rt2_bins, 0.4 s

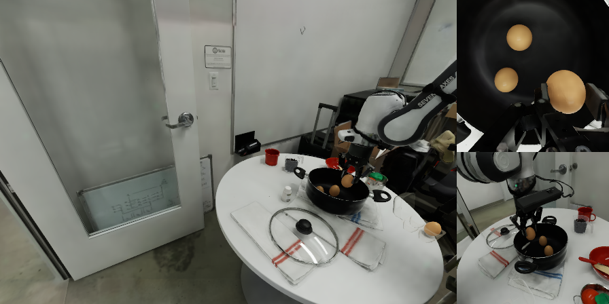R 556 -83 158, 0 1 -100, -98 18 0, 40. Camera 346 692 602, 71 -52 -47, -58 -81 2

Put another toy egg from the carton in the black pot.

0 129 128 94 128 128 128 255
